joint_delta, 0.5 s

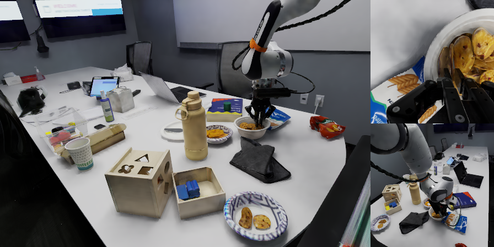R joints -33 41 5 -118 4 156 7, 491 -248 42, -2 11 -99, 66 75 7, 13. Camera 65 546 484, 69 -59 -43, -68 -73 -10

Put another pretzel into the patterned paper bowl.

R405479582420536608413501
